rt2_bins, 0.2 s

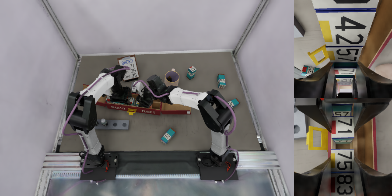R 307 89 87, 13 79 -60, 99 -17 -1, 35. L 318 154 87, -1 -10 -100, 99 -16 1, 36. Camera -157 10 965, 49 4 -87, 0 -100 -5

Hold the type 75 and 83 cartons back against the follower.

0 128 128 128 128 128 128 187 127 128 130 129 128 128 94
